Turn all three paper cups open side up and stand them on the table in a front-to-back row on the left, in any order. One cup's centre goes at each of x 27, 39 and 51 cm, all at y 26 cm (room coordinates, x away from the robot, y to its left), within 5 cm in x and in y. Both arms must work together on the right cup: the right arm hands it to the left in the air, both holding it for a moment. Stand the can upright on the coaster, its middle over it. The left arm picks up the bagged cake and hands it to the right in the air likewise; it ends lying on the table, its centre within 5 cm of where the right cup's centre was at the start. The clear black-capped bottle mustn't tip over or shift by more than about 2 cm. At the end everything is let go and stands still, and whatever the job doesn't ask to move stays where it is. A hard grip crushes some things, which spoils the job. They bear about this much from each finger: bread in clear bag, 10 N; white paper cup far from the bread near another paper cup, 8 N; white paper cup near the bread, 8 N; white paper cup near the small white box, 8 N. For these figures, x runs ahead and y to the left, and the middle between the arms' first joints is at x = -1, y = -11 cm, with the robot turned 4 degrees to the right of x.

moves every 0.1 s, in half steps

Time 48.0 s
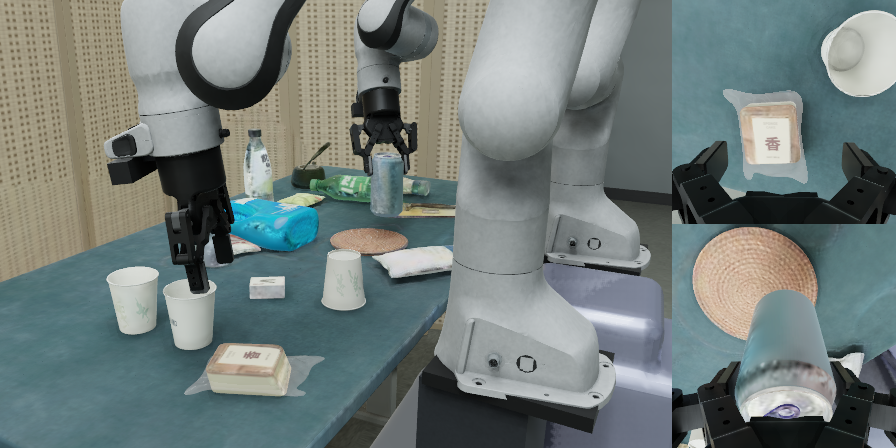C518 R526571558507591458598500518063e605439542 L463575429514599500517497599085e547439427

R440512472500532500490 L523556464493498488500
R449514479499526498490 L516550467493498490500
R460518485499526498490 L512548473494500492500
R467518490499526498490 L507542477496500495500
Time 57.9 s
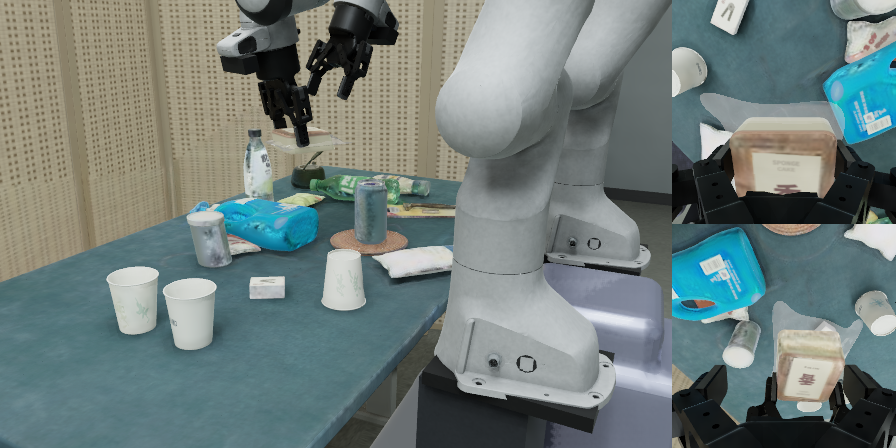C518 R495532542466590472563499422085e625441524 L482548523517598512448499585067e551439439

R497500479501510497500 L494484537497488499500
R501500482501510497500 L494486527497490499500
R502502484501508497500 L493486525497490499500
R503504486501508497500 L493486525498492501500
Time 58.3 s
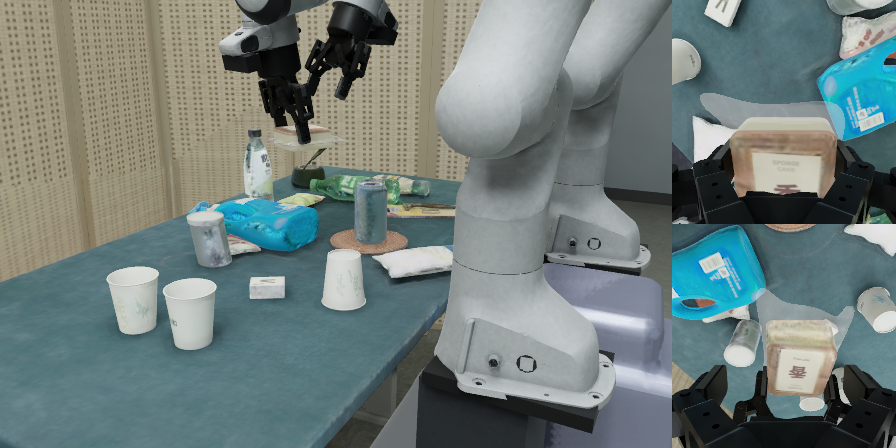C518 R494532541465590473561500421085e625441524 L482548527518598512445500584067e549439441

R503506486501508497500 L495486528498492501500
R501508487501510497500 L495486528498490501500
R503508486499508498500 L495486524498492501500
R503508488499508498500 L495488518497492499500
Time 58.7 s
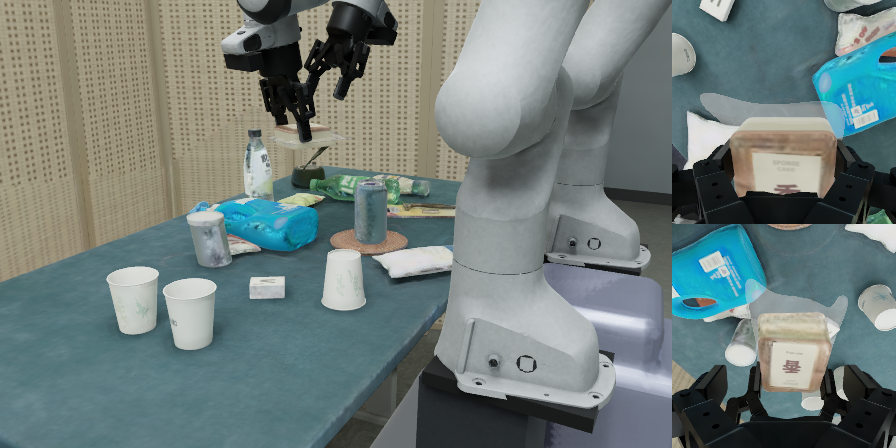C518 R494532540465590473561500420085e625441523 L483548529517598512444499583067e548439441

R504508489501506497500 L492488512497494499500
R506508489501506497500 L493488510497494499500
R506508489501506497500 L493488510
R507508490 L492486508
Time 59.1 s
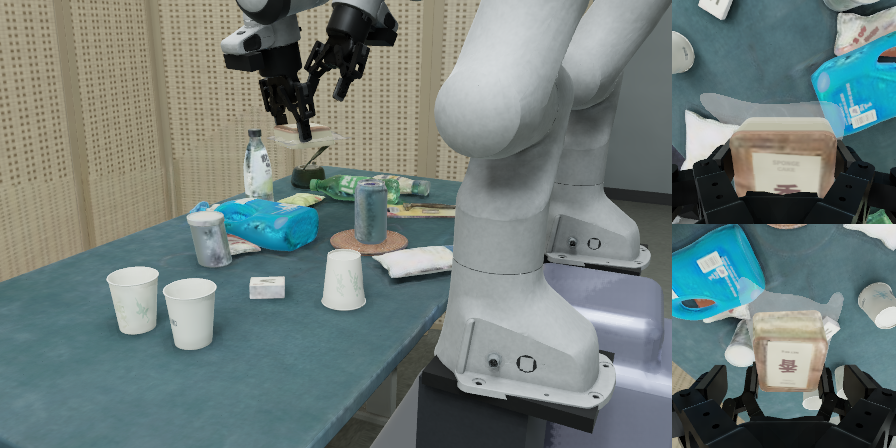C518 R494532540465590473559499419085e625441523 L482547530517598513443499582067e548439442

R506504493 L494488507
R505502498 L496492502
R504498500 L498496496
R503498503 L499500492
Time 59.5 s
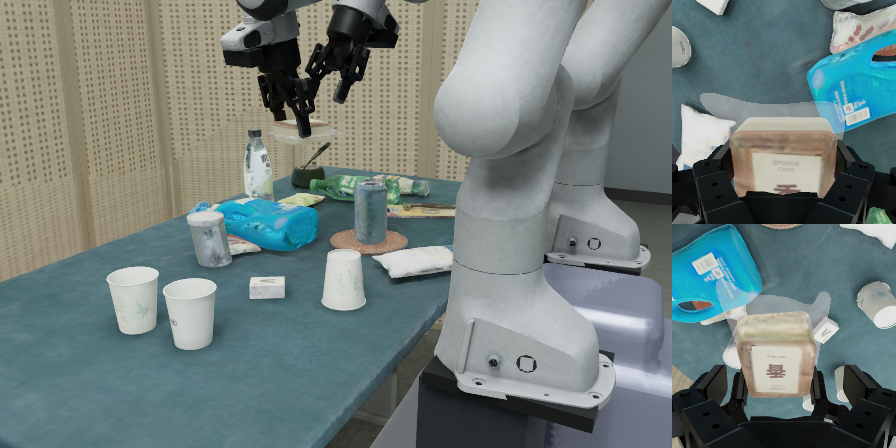C518 R494533539465590474558499419085e625441523 L482546531518598513441500581067e547439442

R503496503 L499500492
R503496503 L499500492
R503496503 L498500495
R503496503
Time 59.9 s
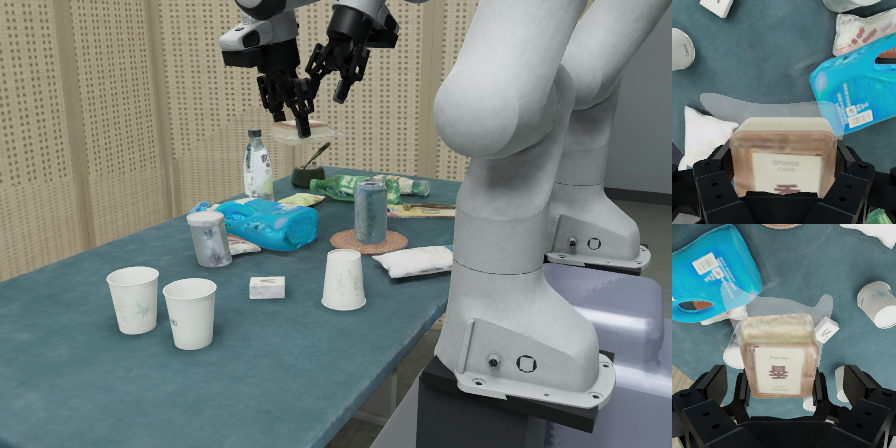C518 R494533539465590474558499419085e625442523 L482546531518598512442501581067e547439442

R503496503
R503496503
R503498503
R503498503
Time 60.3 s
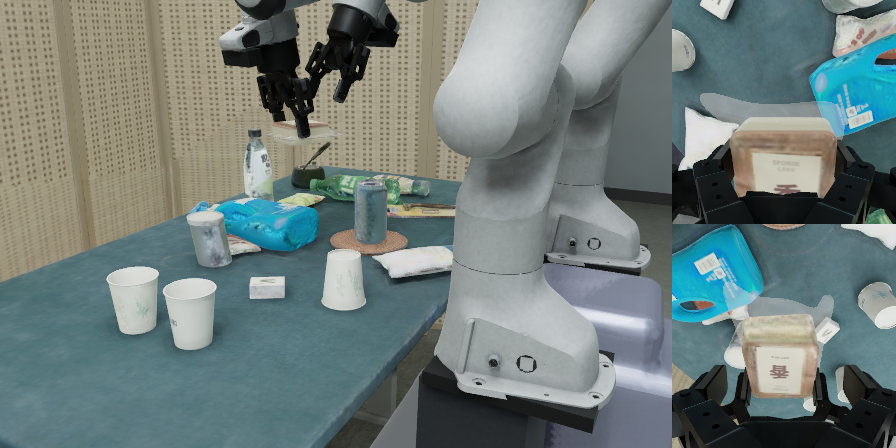C518 R494533539465590474558500419085e625442523 L482546530517598512442501581067e547439442

hold
hold
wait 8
R495512493
R488524492
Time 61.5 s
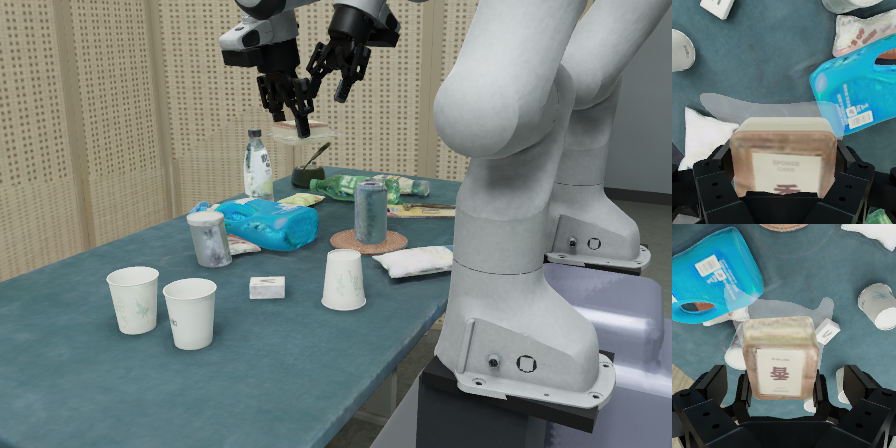C518 R495533539465590474558500419085e625442523 L482546530517598512442501581067e547439442

R481538486
R473548483
R468552481498502501500
R465548480
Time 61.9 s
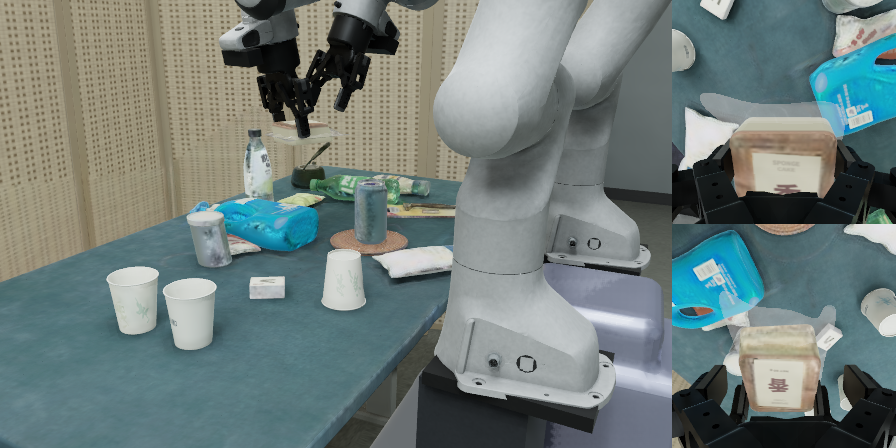C518 R494537539465591476558501419085e623441524 L482546530517598512442501581067e547439442

R465542480
R466536482
R468530481495502502500
R468528481495504502500
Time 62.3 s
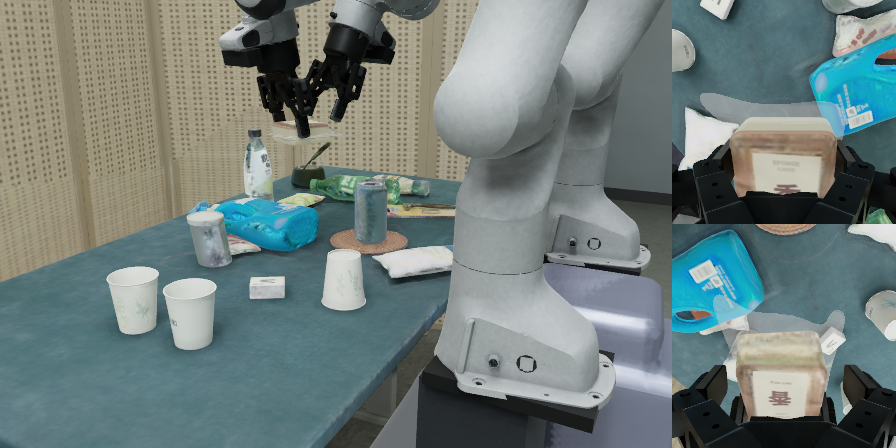C518 R493541538466591477558501418085e620441526 L482546530517598512442501581067e547439442

R470524481495504502500
R470522481495502502500
R470522481495502502500
R472518482495502502500
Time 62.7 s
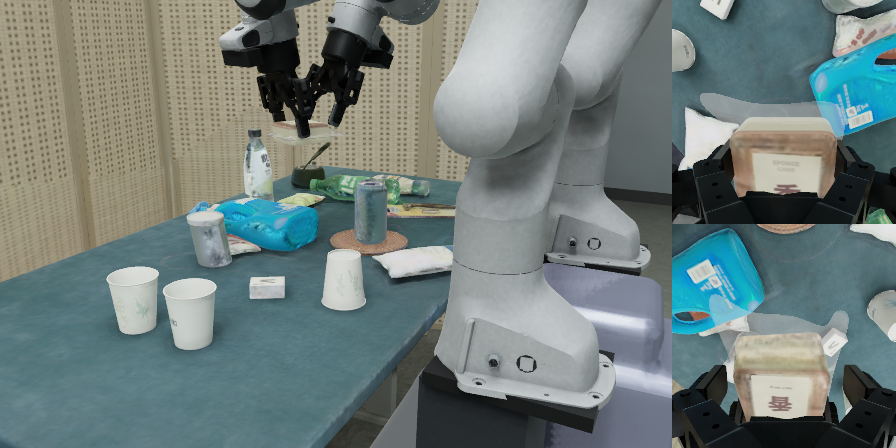C518 R492543538466591477557501418085e618440526 L482546530517598512442501581067e547439442

R472516482493502503500
R473512483493502503500
R473510483493502503500
R474510485495502502500
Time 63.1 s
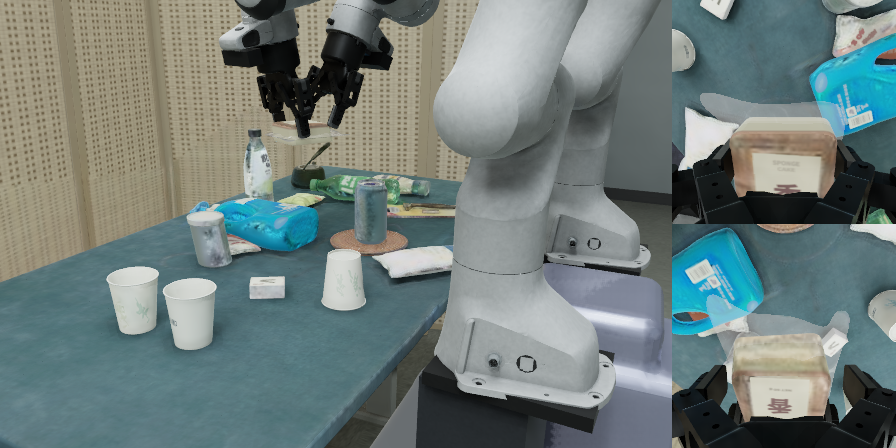C518 R492544537466591477557501418085e617440527 L482546530517598512442501581067e547439442

R474510485495502502500
R477510486495502502500
R483508490
R489504496
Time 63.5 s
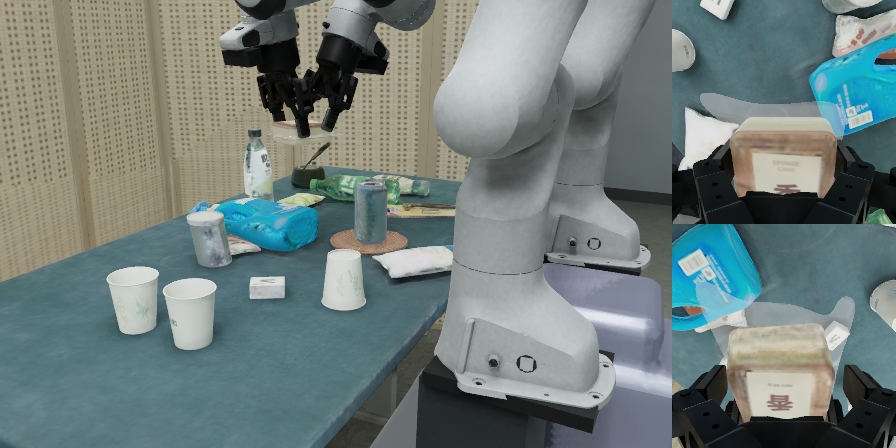C518 R489545535465590475556499417085e615440528 L482546530517598512442501581067e547439442

R496500500
R500496500
R503494501
R505496502
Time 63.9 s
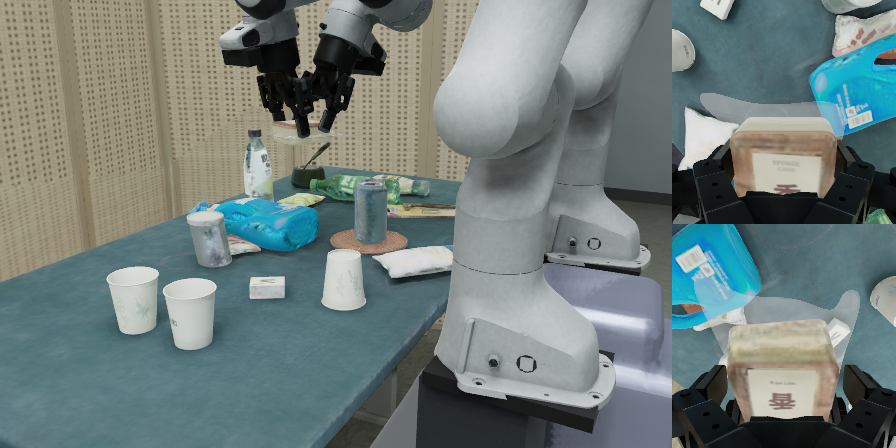C518 R488545535465590475556499417085e614440529 L482546530517598512442501581067e547439442

R505496502
R505496502
R505496502
R505496502
R505496502
R505496502
R505498502
R507498501
R507500501
R507502501
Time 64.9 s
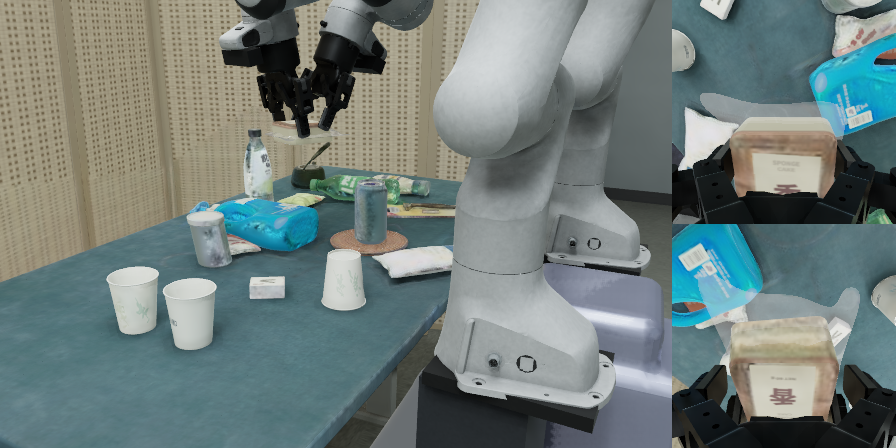C518 R488545535464590475556500417085e614440529 L482546530517598512442501581067e547439442

R507504501
R504504500
hold
hold
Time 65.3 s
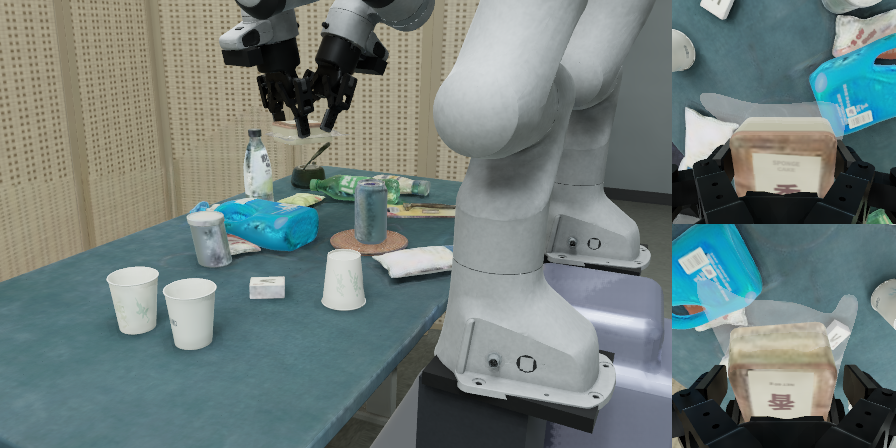C518 R489545535464590475556500417085e615440528 L482546530517598512442501581067e547439442

hold
hold
R500500500500500500482
R500500500500500500482
R500500500500500500483
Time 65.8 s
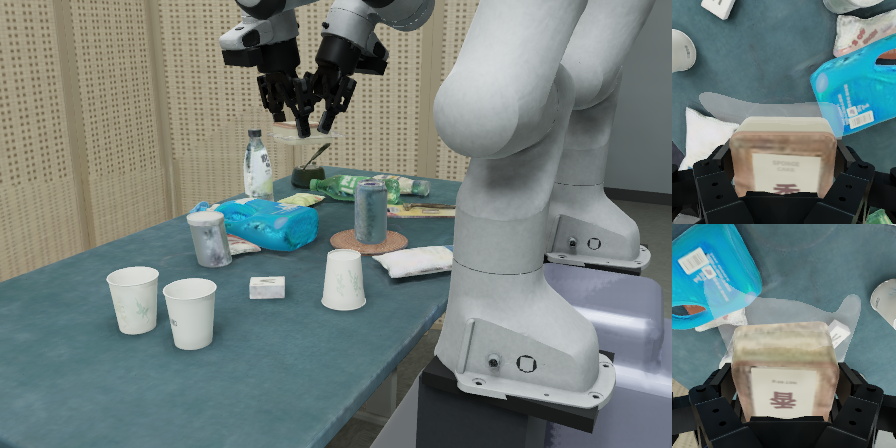C518 R489545535464590475556499417069e615440528 L482546530517598511442501581067e547439442

R499500498
hold
hold
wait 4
R497500499 L501500502503500501518
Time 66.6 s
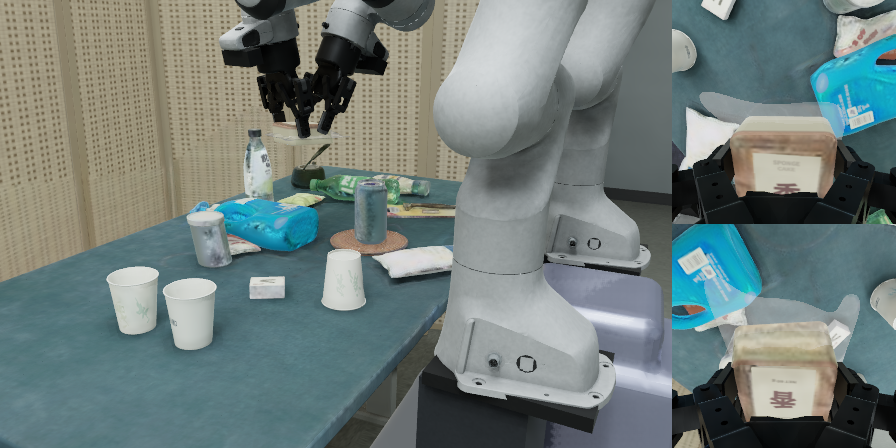C518 R489545535464590475556499417067e615440528 L482546530517598511442501581067e547439442

L501500502503500501518
L501500502503500501518
R498500501 L501502502501500502506
R497500503 L500496500
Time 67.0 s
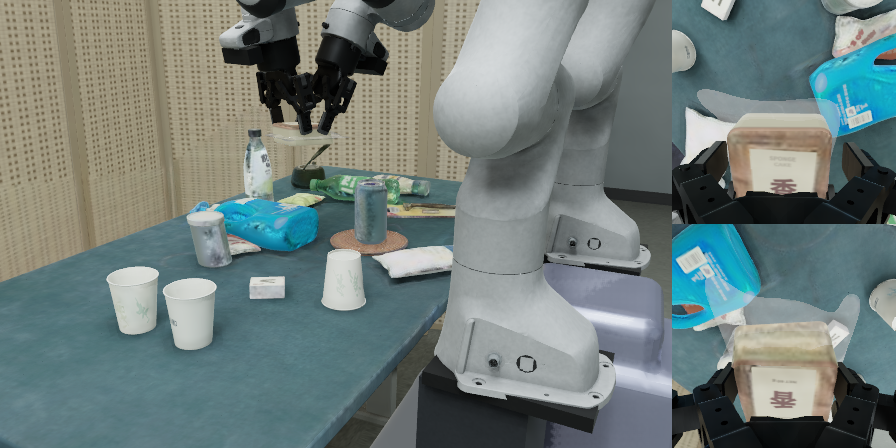C518 R489545535465590475557500418067e615440528 L482545530517598512442500581085e548439442

R497500503 L497490499
R504502514500498500500 L492470491497516493500
R510504522 L488452481494530485500
R523510549500492500500 L479444468491542480500
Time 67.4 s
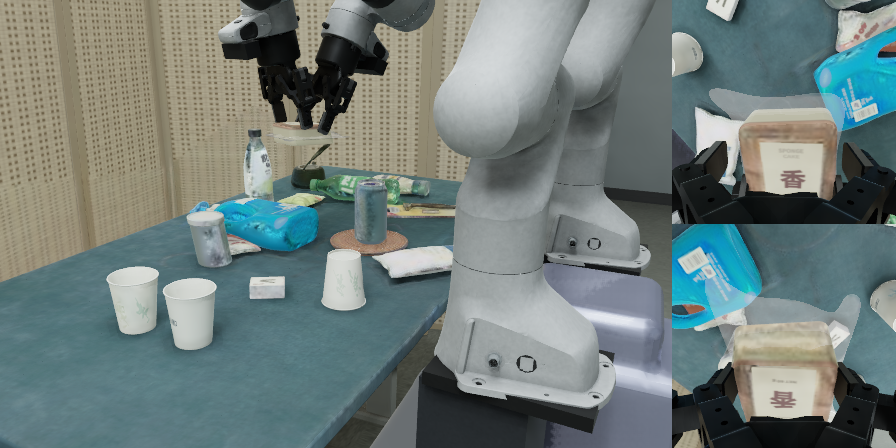C518 R489545536465590475557500418067e615440529 L482542529521597509448503585085e548439441

R538514571500488500500 L468444462491546480500
R537514569499488498500 L464460468492538482500
R535514576499488498500 L467478469490536482500
R534514577499486498500 L471492469490536482500
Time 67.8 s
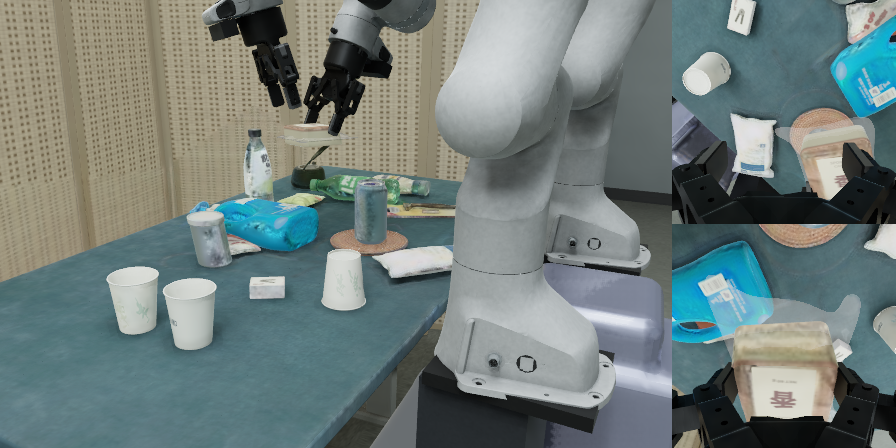C518 R493548546466590473562500422067e615440530 L480534522528596502465509593085e546439441

R532518584500484500500 L474498466489538481500
R527516567502488499500 L475502474491528484500
R520522570501488497500 L478506470491528484489
R517530573502486495500 L480508465491530484489
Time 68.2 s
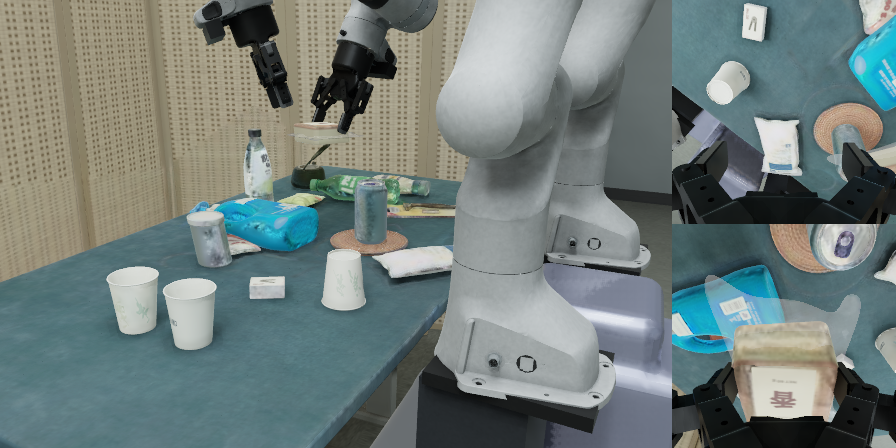C518 R497549557466590471566501425067e614439532 L479534518534594494478514597080e542440443

R515536585502482495500 L483510457490536482489
R508534573500486496500 L484508468494528485500
R501538578499486494500 L488514468493528484500
R494542581499484494500 L492518466493530484500
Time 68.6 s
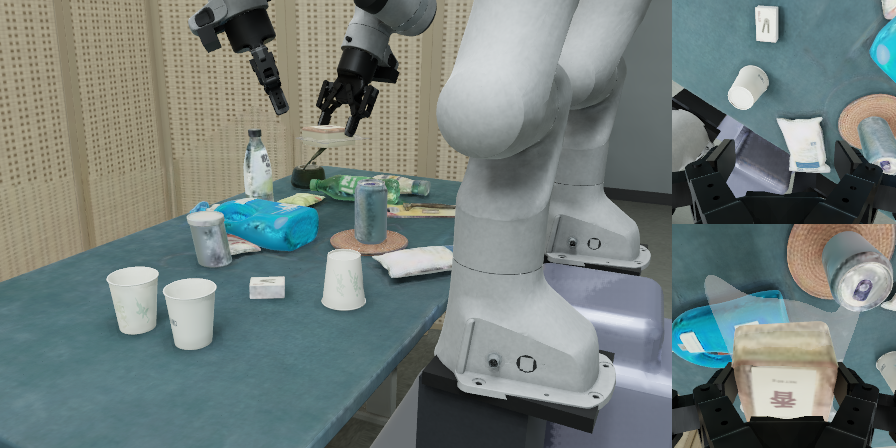C518 R500552567468590470570502429067e611439536 L479535512538592487492517598074e540440444

R494546590499482494500 L496524460490534482500
R491540574499484494500 L493520470491528484500
R491546578499484494500 L497522473491528484500
R489550579499484494500 L501526471490532482500
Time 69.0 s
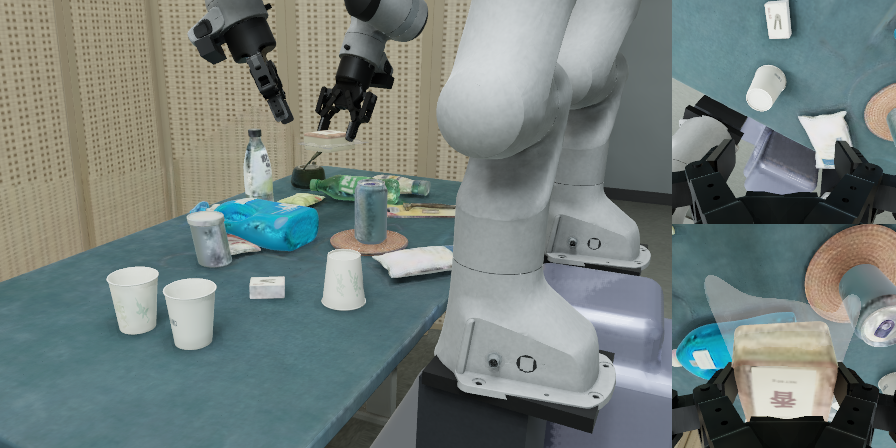C518 R500556578470590469575501434067e605439543 L480537507540589479506520598074e538441445

R488556588499482494500 L506530469490536482500
R490548572499486494500 L504524479491528484500
R488556573499484494500 L509528481491528484500
R488564573499482494500 L513530479491532484500
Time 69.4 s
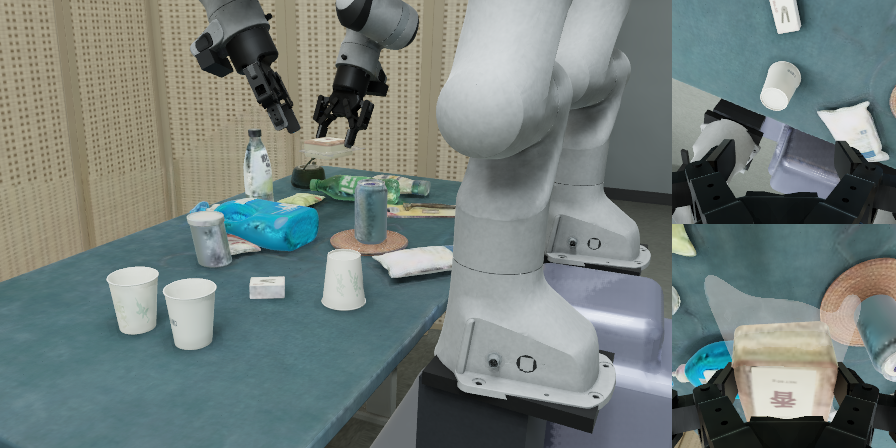C518 R499562587473591467579501438067e598441550 L482541504542586471520522595074e536441447

R487572580499480494500 L517536475490536482500
R489560566499484494500 L513530479491528484500
R489570566499486494500 L515532480491530484500
R490578563500484496500 L515532478490532482500
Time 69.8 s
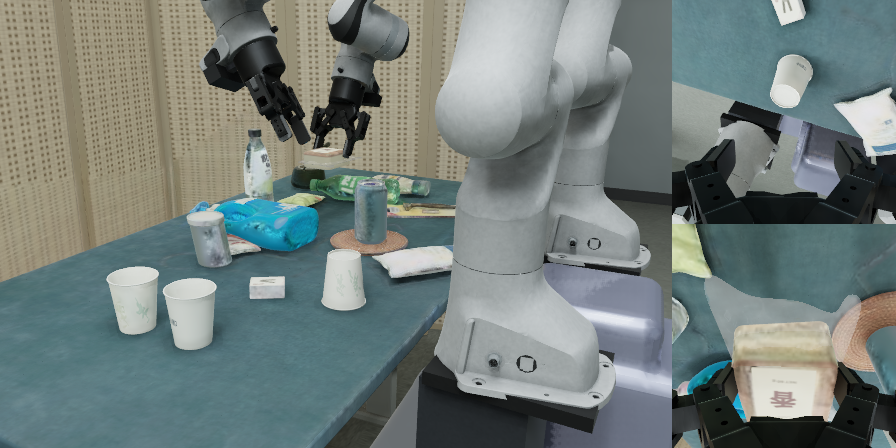C518 R498570596475591466583501444067e591444558 L485545501543583463534523591074e535442448

R489588566500482496500 L518536477490536482500
R491574554502484495500 L514528483491528484500
R490584552502486495500 L516534482491532484500
R490592548502484495500 L520536480490536482500
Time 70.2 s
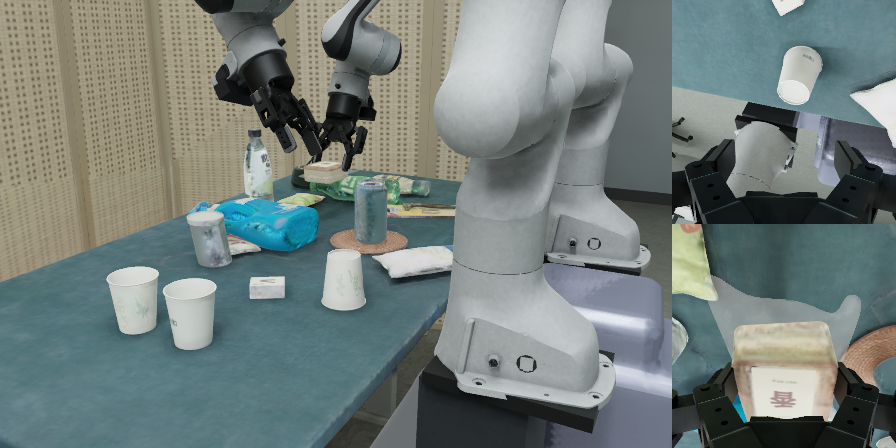C518 R498579601478590463586500449067e584449566 L489549499542579455548523585074e534442450

R491590543503486497500 L520536480489536481500
R493594538503486497500 L525544478487542480500
R496596535503488497500 L529552476485546476500
R497582528503492497500 L533560475484552474500
